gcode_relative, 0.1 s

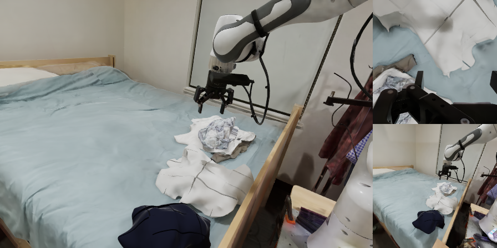R 504 -151 310, 3 -1 -100, 69 72 1, 88. Camera 196 563 608, 45 -79 -42, -83 -54 12

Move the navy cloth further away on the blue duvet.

G91 G1 X-3.6 Y14.0 Z0.7 A0.2 B0.1 C0.1 S88.0
